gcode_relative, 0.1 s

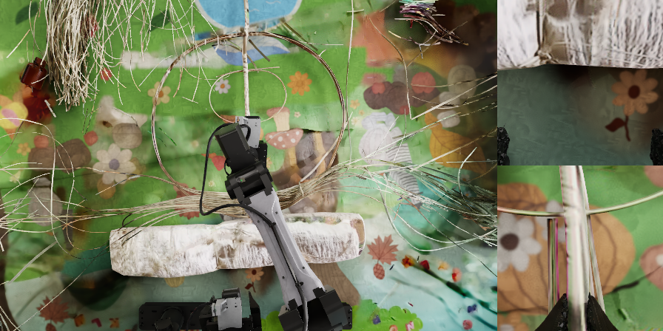R 502 -5 34, 39 -3 -92, -4 -100 2, 12. L 95 36 95, 34 5 -94, 10 -99 -1, 94. Camera 447 -6 722, -1 0 -100, 0 -100 0

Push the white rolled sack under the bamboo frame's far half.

T1 G91 G1 X0.4 Y0.1 Z-0.2 A0.1 B0.1 C-0.1 S0.0
